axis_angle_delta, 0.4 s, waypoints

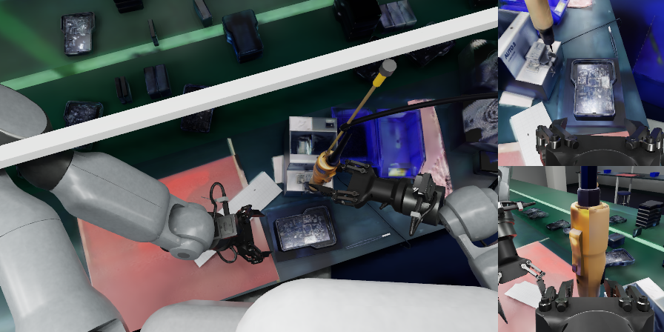R 352 -108 240, 30 83 -46, 94 -35 -1, 48. L 238 -8 101, 14 -57 -81, -97 -24 0, 89. Camera 112 30 1073, 29 1 -96, 5 -100 0

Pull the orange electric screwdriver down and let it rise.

right position: 0.0 0.1 0.3; rotation: 0.30 -0.42 0.85 0.4; gripper: 5.0
left position: 0.0 0.0 0.0; rotation: -0.51 0.57 0.64 0.1; gripper: 8.9
